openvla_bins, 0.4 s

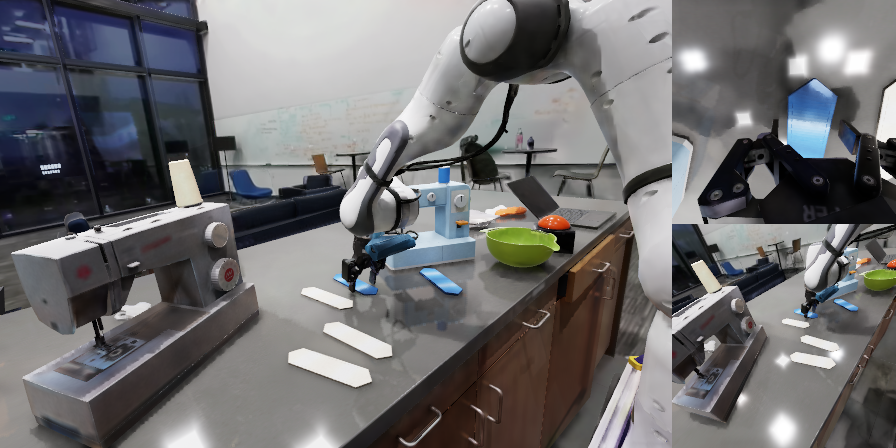R 74 174 923, -6 91 41, -81 20 -55, 72. Camera 414, -7 -97 -25

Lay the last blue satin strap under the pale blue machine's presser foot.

128 128 128 128 128 128 209
